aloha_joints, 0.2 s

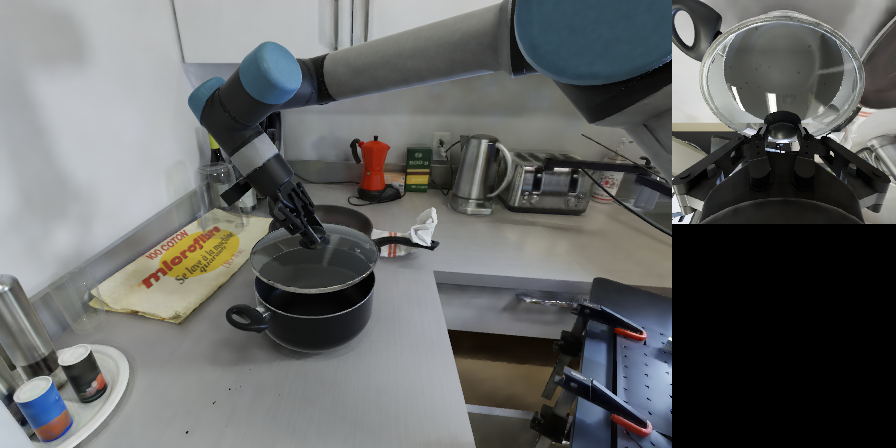R joints -175 -43 54 -69 -105 -22, 644 129 635, -50 -29 -82, 51 -86 -1, 43. Camera 276 529 921, 55 -70 -45, -79 -62 0
[-3.055, -0.748, 0.947, -1.205, -1.825, -0.381, 0.51]

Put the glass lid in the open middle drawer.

[-3.056, -0.751, 0.944, -1.203, -1.825, -0.381, 0.04]
